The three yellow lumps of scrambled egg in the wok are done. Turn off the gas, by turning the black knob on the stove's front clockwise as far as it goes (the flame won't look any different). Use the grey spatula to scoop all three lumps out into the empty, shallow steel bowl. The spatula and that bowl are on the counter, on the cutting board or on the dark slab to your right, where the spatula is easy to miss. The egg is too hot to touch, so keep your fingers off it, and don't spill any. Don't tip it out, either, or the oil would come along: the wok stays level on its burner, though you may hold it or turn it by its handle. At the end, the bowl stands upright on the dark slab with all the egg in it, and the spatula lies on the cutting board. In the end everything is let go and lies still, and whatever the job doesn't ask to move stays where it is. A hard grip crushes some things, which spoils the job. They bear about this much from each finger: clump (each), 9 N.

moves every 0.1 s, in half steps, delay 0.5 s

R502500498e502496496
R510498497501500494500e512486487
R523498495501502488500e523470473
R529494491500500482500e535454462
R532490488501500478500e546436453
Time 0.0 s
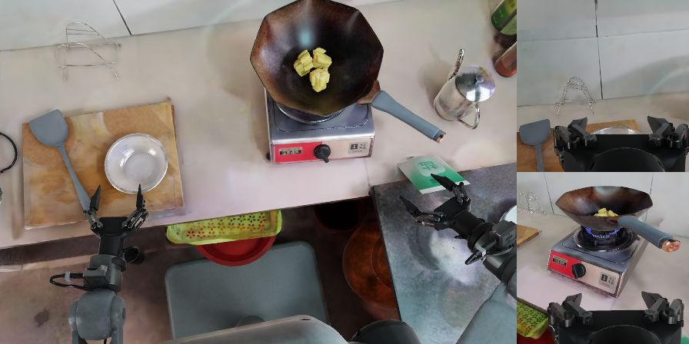C575 R590748309454556569583501555090e580731180 L423748309496526596600503504089e430729149

R533484490503498476500e553420448
R529484489501498476500e559402447
R523480493501496476500e564386451
R509478495503494478500e565372457
R498480500502494480500e564362467
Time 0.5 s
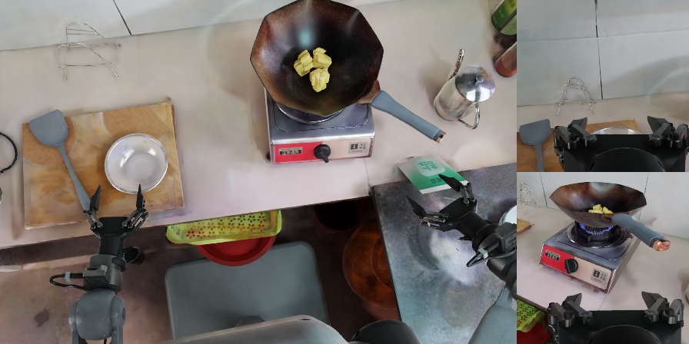C575 R595747309460559570584492554090e585724175 L423748309496526596600503504089e430729149

R486486502500494484500e562354483
R473490503499494490500e561350499
R464498502499496494500e557350515
R458508499e551354530
R452518494494500501500e547362546
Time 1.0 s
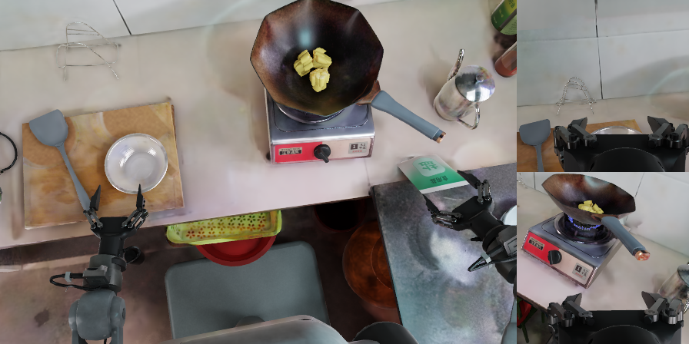C575 R601740309471561574580474553090e599699164 L423748309496526596600503504089e430729149

R455528491491504505500e542372557
R458536483489508507500e536386567
R463542475487510509500e530402570
R469546472485512508500e524416571
R479546469485512506500e520432569
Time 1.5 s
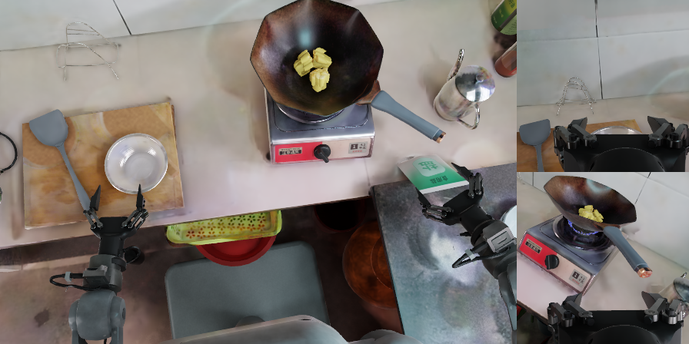C575 R595737312475561575579468552090e612664166 L423748309496526596600503504089e430729149

R482542468487510505500e515446562
R487538470489510505500e512460552
R489530475490508503500e509474539
R492520483494504501500e505484525
R493508493e503494510
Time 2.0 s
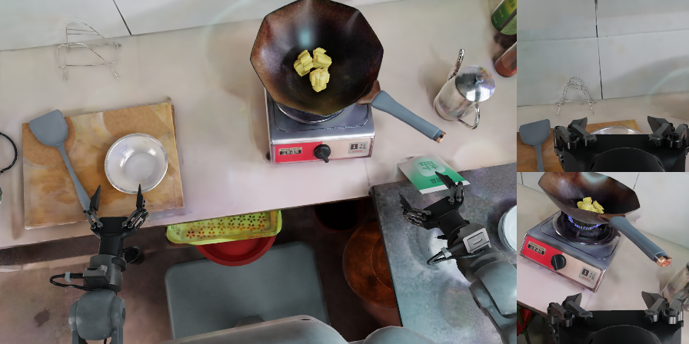C575 R589744309480565574586476545090e620639181 L423748309496526596600503504089e430729149

R496502498
hold
hold
R498502498
hold
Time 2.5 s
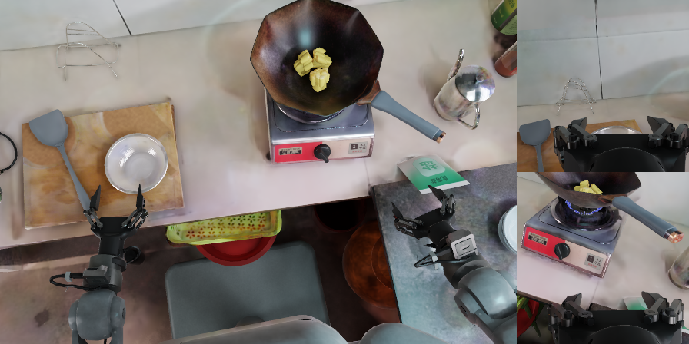C575 R588751304484569571590481539090e622632191 L423748309496526596600503504089e430729149

hold
R487506505500500498460 L489506505498498500460
R475512509500500496460 L479512510496496500460
R441524523503498492460 L451528520490488497462
R417534536506498487472 L432542530485482494480e468528549
R384542547506494487484 L417548540481480494491e458534566
R365548550506492487493 L412554544480480496500
R357552553508492487500 L404554545480478496500
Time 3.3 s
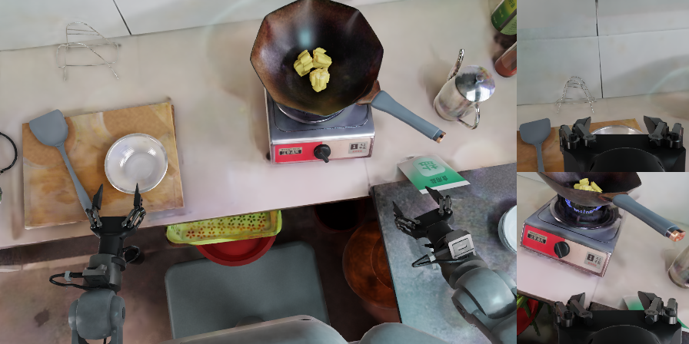C575 R587752304485569570590480539070e624634194 L423749310495527596600502504069e430730151

R351552551506490487500 L404556543479478493500e466530585
R367554551504490486500 L404554545481478494500e440518583
R379548554505490489500 L406556543478478495500
R417544553505492493500 L415562540479480493500
R446542548502494496500 L417558538478482497500
